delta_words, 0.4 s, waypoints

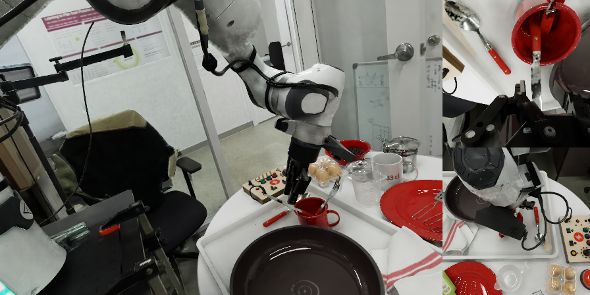R 76 421 621, -43 90 -1, 0 -1 -100, 46. Camera 551, -10 35 93, 96 27 0

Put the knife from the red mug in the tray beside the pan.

R left 11 down 20 away 1 tipaway 1 tipright 1 open 1
